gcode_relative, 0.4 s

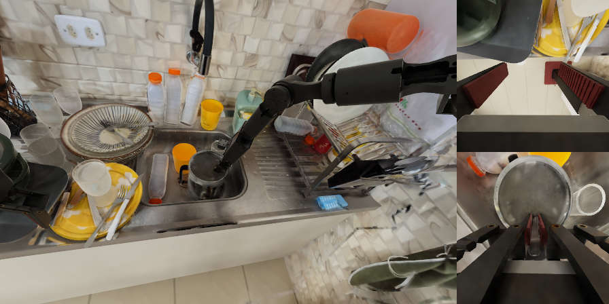R 580 1 142, 19 17 -97, 85 -53 8, 11. L 376 454 263, 0 -1 -100, -3 -100 1, 86. Camera 161 179 721, 62 -29 -73, -20 -96 21

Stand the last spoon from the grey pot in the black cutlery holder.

T1 G91 G1 X-9.1 Y-17.7 Z83.5 A-6.0 B2.9 C-0.1 S0.0
